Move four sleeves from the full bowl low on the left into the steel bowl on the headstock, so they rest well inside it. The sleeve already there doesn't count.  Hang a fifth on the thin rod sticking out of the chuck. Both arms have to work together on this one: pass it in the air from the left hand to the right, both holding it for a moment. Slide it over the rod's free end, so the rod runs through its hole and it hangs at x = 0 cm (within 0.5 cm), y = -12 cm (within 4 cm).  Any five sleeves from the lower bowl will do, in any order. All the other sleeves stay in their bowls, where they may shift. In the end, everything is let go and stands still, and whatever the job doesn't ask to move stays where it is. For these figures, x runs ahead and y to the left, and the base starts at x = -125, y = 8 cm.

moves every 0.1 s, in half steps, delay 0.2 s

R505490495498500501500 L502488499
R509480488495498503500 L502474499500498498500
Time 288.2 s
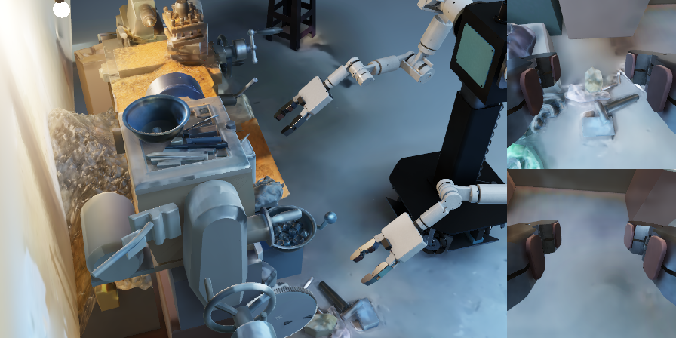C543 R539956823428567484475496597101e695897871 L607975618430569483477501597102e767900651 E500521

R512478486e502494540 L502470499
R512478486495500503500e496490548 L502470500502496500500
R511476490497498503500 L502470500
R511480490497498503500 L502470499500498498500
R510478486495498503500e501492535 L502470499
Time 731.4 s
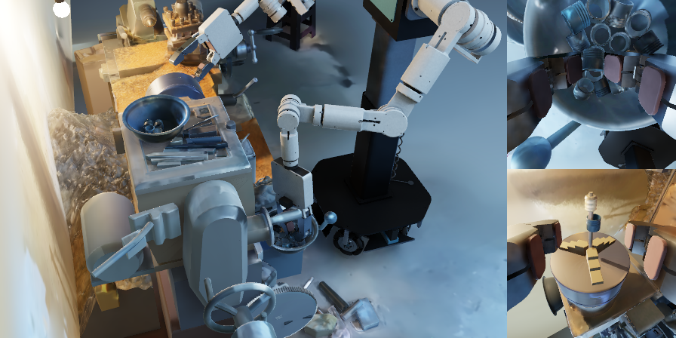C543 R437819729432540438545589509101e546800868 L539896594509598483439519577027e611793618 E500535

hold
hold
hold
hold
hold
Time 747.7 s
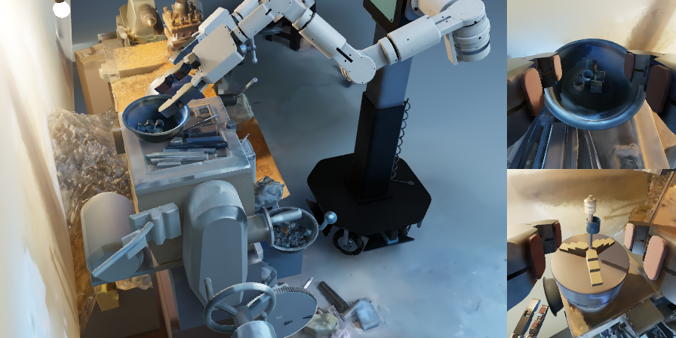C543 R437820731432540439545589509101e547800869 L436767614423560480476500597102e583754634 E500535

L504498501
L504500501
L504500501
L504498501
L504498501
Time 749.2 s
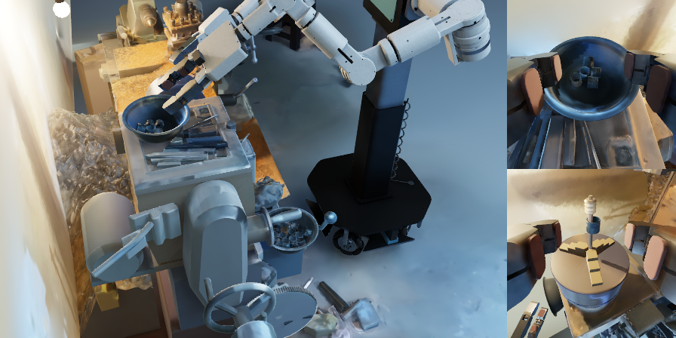C543 R437820731432540439545589509101e547800869 L438766616423561481476500597102e583756634 E500535

hold
hold
hold
hold
hold
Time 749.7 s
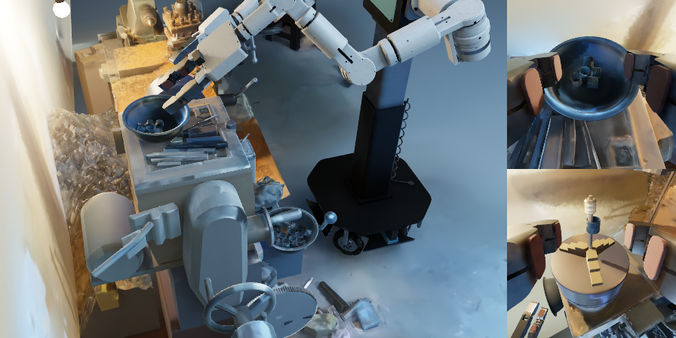C543 R437820731432540439545589509101e547800869 L438766616423561481476500597102e583756634 E500535

hold
hold
hold
hold
hold
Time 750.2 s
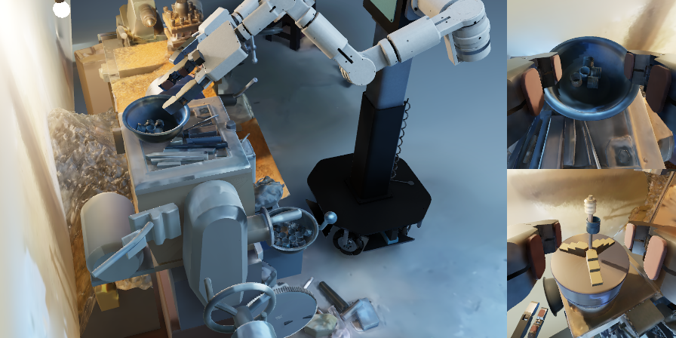C543 R437820731432540439545589509101e547800869 L438766616423561481476500597102e583756634 E500535

done
